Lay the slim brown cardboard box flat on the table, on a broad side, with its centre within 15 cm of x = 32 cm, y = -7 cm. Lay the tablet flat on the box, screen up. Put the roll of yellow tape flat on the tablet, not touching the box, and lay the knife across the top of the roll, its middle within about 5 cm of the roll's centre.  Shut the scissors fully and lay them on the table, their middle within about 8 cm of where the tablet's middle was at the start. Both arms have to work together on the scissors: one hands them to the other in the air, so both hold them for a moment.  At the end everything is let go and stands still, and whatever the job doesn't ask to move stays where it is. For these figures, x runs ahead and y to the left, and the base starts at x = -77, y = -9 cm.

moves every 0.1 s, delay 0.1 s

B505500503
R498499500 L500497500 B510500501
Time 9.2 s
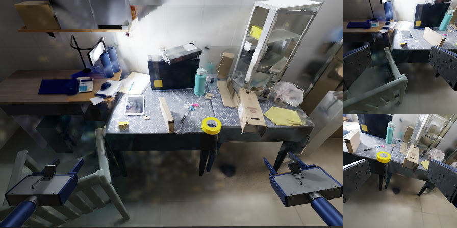C543 R602641341502536593596472509086e614623199 L400644337499539592600500501086e403625194 E500543

R498499500 L500498500 B515500500
L500499501 B518500500
B519500500
L499498500 B519499500
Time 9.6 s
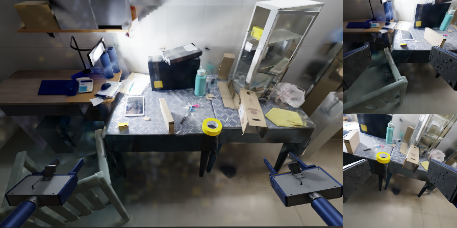C543 R606641342503536593596472508086e616623199 L404644340500539592600500500086e404625197 E500543

B519499500
B519499500
B519499500
B519499500
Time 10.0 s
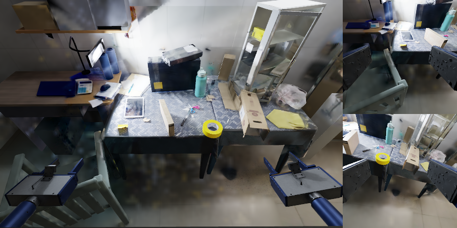C543 R602642337503536593596472508086e611625194 L400645335500539592600500500086e399626193 E500543

B519499499
B519499499
B518499500
B518499500
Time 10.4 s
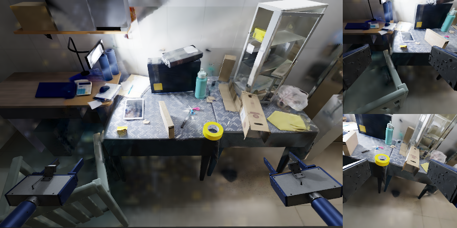C543 R604639342502536593596472509086e615622200 L402643339499539592600500501086e403624196 E500543

B518499500
B519499500
B519499500
B519498500
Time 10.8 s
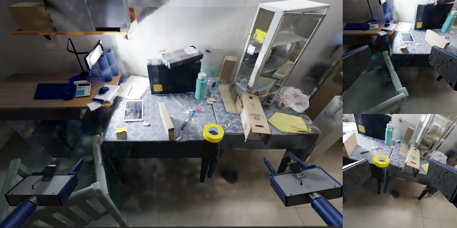C543 R604637338502536593596472509086e615620195 L402640335499539592600500501086e403621192 E500543

B519498500
B519498499
B519499499
B519499500
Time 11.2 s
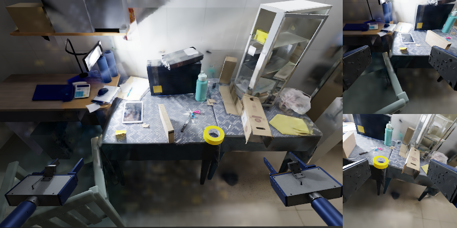C544 R605640337502536593596472509086e617623194 L403643332499539592600500501086e405625190 E500543

B519499500
B519499500
B519499500
B519499500
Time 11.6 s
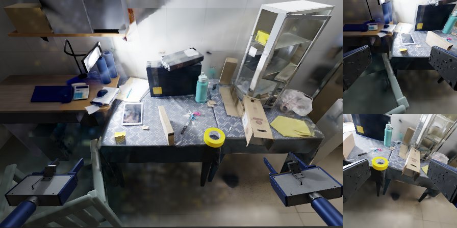C543 R601640332503536593596472508086e612623189 L399644329499539592600500500086e400625186 E500543

B519499500
B519499499
B519499499
B518499500
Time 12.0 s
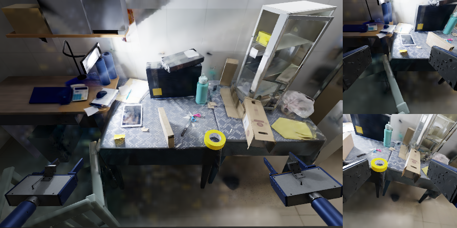C544 R605641337502536593596472509086e616623195 L403644333499539592600500501086e405625190 E500543

B518498500
B518498500
B519498500
B519499500
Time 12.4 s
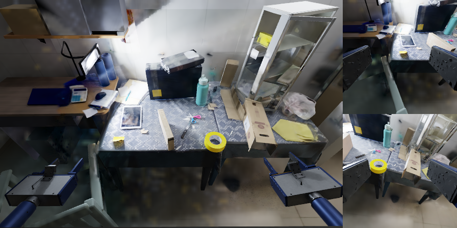C543 R603639337502536593596472508086e614622194 L401643333499539592600500501086e402624191 E500543

B519499499
B519499499
B519499500
B519499500
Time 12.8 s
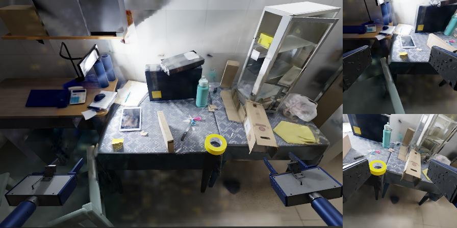C543 R606637337504536593596472507086e616620194 L404640337500539592600500500086e404621194 E500543

B519499500
B519499499
B519499500
B519498500
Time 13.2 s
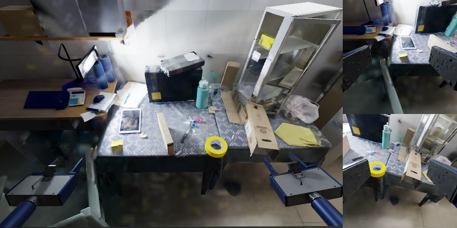C543 R604639333502536593596472509086e616621190 L402642328499539592600500501086e405623185 E500543

B519498499
B519498500
B518499500
B518499499
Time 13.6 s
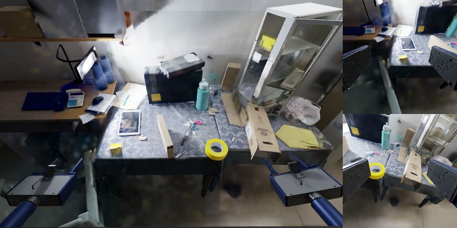C543 R603639339503536593596472508086e613621196 L401642337500539592600500500086e401623194 E500543

B518499500
B519499500
B519499500
B519499499
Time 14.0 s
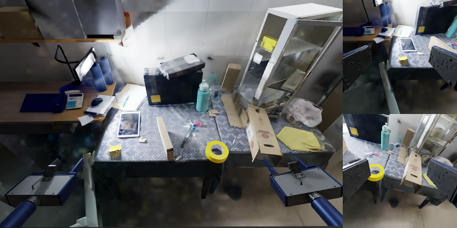C544 R602641337503536593596472508086e613623194 L400644334499539592600500500086e401625192 E500543

B519499499
B519499500
B519499500
B519498500
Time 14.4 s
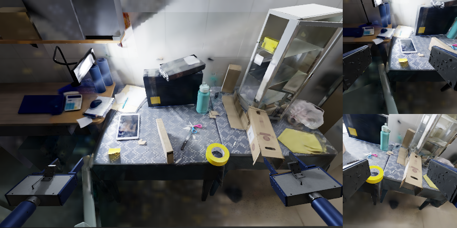C543 R603638339502536593596472508086e614621197 L401641336499539592600500501086e403622193 E500543

B519498500
B519498499
B519499499
B519499500
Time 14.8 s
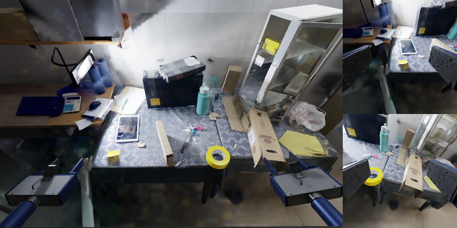C543 R606640343502536593596472509086e618622201 L404643339499539592600500501086e406624196 E500543

B519499500
B519499500
B519499499
B518499499
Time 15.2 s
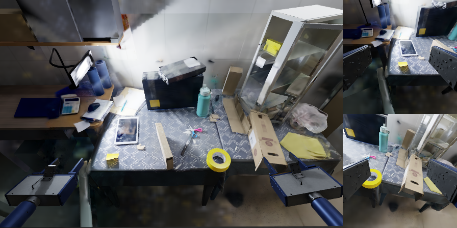C544 R604639334503536593596472508086e614622192 L402643333500539592600500500086e402624190 E500543

B518499500
B518499500
B519499500
B519499500
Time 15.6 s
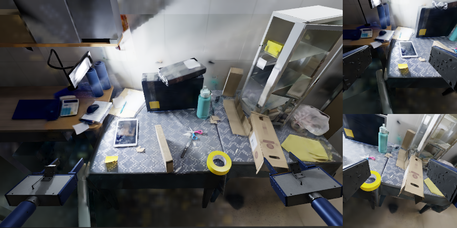C544 R604641336501536593595472510086e617623193 L402644330498539592600500502086e405625187 E500543

B519498500
B519498499
B519498499
B519499500
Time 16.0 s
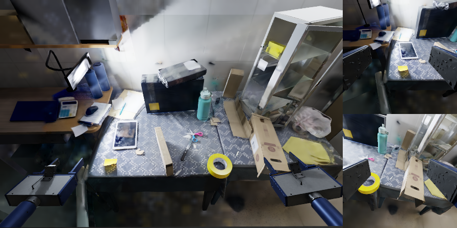C543 R602643338503536593596472508086e612626196 L400646337500539592600500500086e400627194 E500543

B519499500
B519499500
B519499499
B519499499
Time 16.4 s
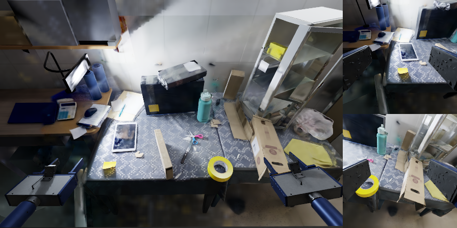C543 R603644333504536593596472507086e612626190 L401647333501539592600500499086e400628190 E500543

B519499500
B519499500
B519499500
B519499500
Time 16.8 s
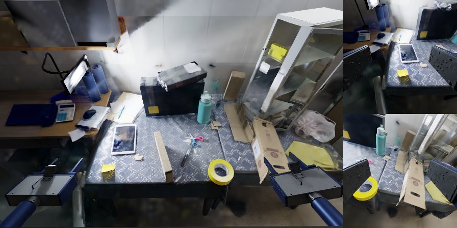C544 R603642339503536593596472508086e614624196 L402645336499539592600500500086e402626194 E500543

B519498500
B518498499
B518498499
B518499500
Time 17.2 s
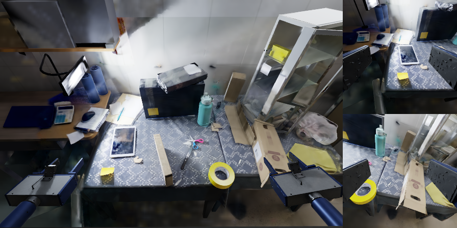C543 R607641338502536593596472509086e618624195 L405644334499539592600500501086e406625192 E500543

B519499500
B519499499
B519499500
B519499500
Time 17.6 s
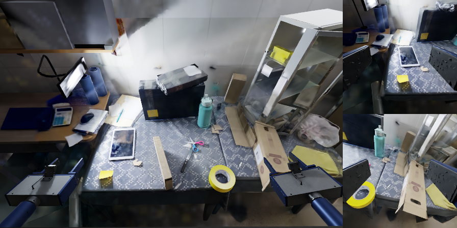C544 R601644339502536593596472509086e612626196 L399647335499539592600500501086e401628192 E500543

B519499500
B519499500
B519499500
B519499499
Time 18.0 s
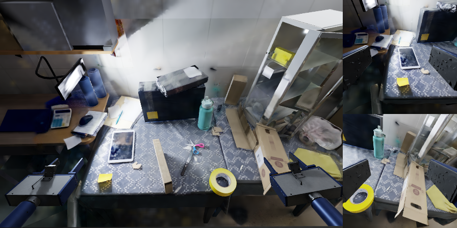C543 R603641337503536593596472508086e613624194 L401645335500539592600500500086e401626192 E500543

B519498499
B519498500
B518498500
B518499500
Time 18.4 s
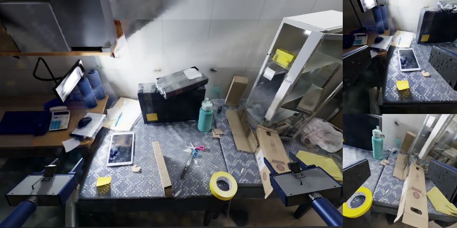C544 R604642336502536593596472509086e615624193 L402645333499539592600500501086e404626190 E500543

B518499500
B519499499
B519499499
B519499500
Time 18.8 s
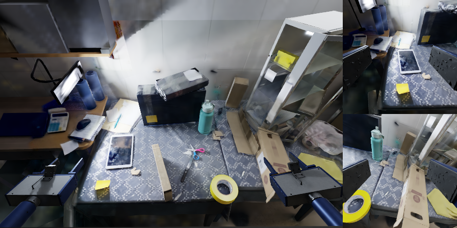C544 R600642339502536593596472509086e611624196 L398645335499539592600500501086e399626192 E500543

B519499500
B519499500
B519499500
B519499500
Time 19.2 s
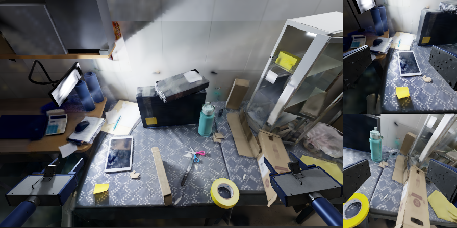C543 R604639337503536593596472507086e613621194 L402642336500539592600500500086e402623193 E500543

B519498499
B519498499
B519498500
B519499500
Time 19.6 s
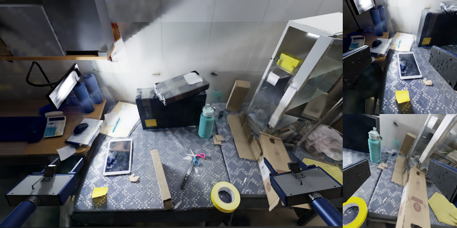C544 R599637336502536593596472508086e610620193 L397641332499539592600500501086e398622190 E500543

B519499500
B519499499
B519499499
B519499500
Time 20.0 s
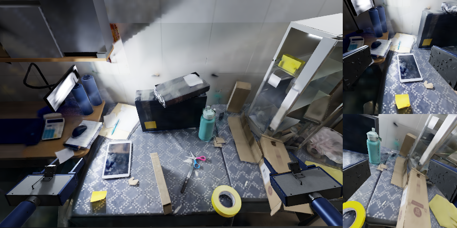C544 R604644340503536593596472508086e614626198 L402647338500539592600500500086e402628196 E500543

B519499500
B518499500
B518499500
B518499499
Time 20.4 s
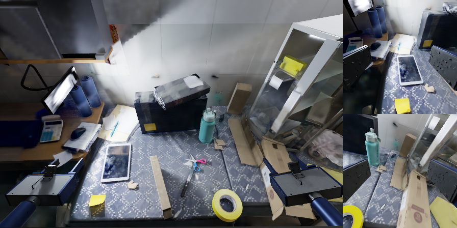C544 R605640338502536593596472509086e618623196 L404643333498539592600500502086e406624191 E500543

B519498499
B519498500
B519498500
B519499500
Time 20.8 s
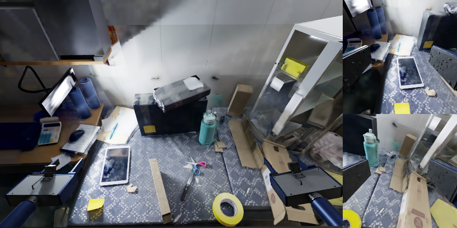C543 R608638340503536593596472508086e619621197 L406641337499539592600500501086e407622195 E500543

B519499500
B519499499
B514499499
B509499500
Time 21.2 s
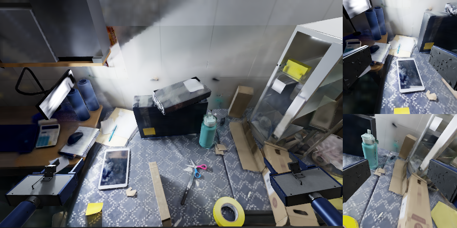C544 R604643333503536593596472508086e614626190 L402646331499539592600500500086e402627188 E500543

hold
hold
hold
hold
E500571
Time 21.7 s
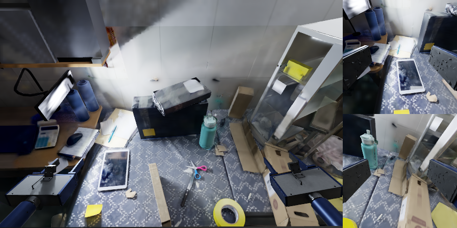C543 R602642333503536593596472508086e613625191 L400646330499539592600500501086e401627188 E500545

E500571
E500528
hold
hold
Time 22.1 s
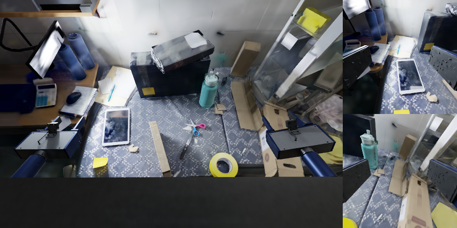C558 R604638333504536593596472507086e612621190 L402641333501539592600500499086e401623190 E500557

R500505502499501501500e498502503
R499521505495503505500e492508508
R495541508491504510500e483514516
R483559511487505514500e475518524
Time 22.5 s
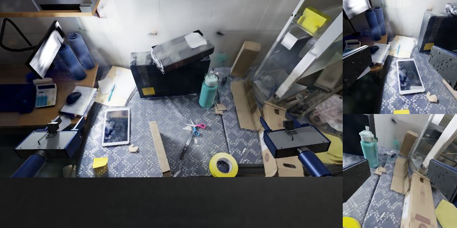C558 R603645334504541591597478506086e610623193 L402641333501539592600500499086e401623190 E500557

R462571513483503517500e469521534
R435573512480499519500e464521541
R405570511478495520500e460519549
R380558507478490518500e459514554
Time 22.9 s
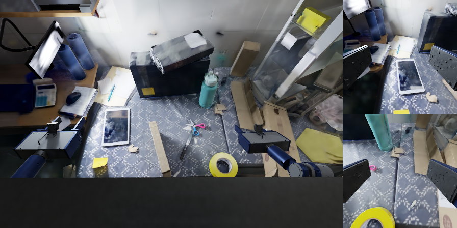C558 R582675338492564576600505506086e597631208 L402641333501539592600500499086e401623190 E500557

R364540499480484515500e458508556
R360521490482480511500e459502556
R372505481485478505500e462496554
R390495476489477500500e466491550
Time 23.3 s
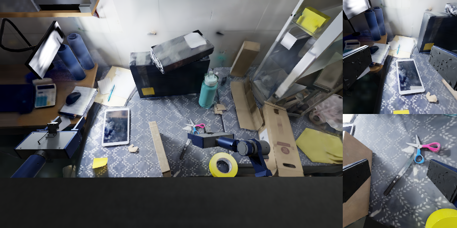C558 R526691336463579549593528525086e580634231 L402641333501539592600500499086e401623190 E500557

R411490475492479496500e470488544
R434490476495482494500e475487536
R457492482498486494500e482489526
R477494489499492496500e490493514
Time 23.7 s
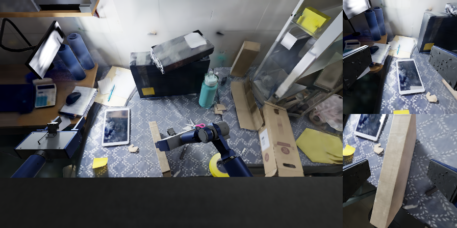C558 R490688326456585527583528548086e568630248 L402641333501539592600500499086e401623190 E500557

R492497497500497499500e496497506
hold
hold
hold
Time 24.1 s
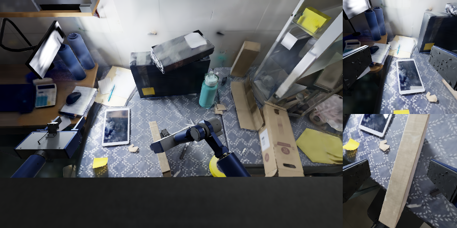C558 R486687324457587524581526552086e566628251 L402641333501539592600500499086e401623190 E500557

hold
R499506501501503497500
R498511502502506495500
R498512502503506495500
R498512502502505495500
R498510502502505496500
